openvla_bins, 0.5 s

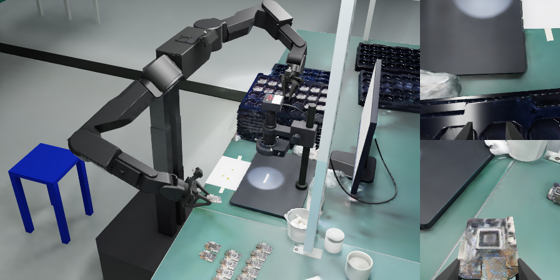R -9 211 1751, 86 35 36, 12 56 -82, 36. L 332 -185 2115, -23 97 5, -91 -24 33, 22. Base. Camera 1295, 0 -83 -56

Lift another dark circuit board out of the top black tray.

107 211 69 126 198 181 0 216 103 167 135 124 114 59 128 128 128
